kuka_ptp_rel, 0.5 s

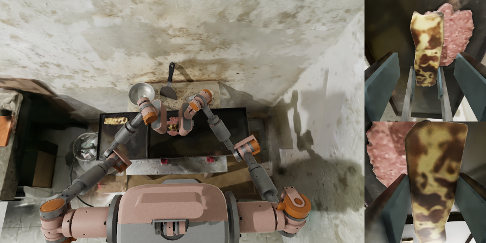R joints 146 -98 -122 -72 39 113 136, 438 -20 169, 0 26 -97, -100 0 1, 35. L joints -125 -105 136 -98 -29 118 -155, 437 41 217, 0 -26 -97, 100 1 -1, 47. Camera 53 -39 1324, 34 0 -94, -3 -100 -1

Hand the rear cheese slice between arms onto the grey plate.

R: PTP_REL {A1 0.07, A2 0.12, A3 0.19, A4 -0.04, A5 0.21, A6 -0.19, A7 0.00}
R: GRIP(31.2)
L: PTP_REL {A1 1.49, A2 0.70, A3 3.08, A4 3.27, A5 1.18, A6 -4.91, A7 0.64}
L: GRIP(45.9)
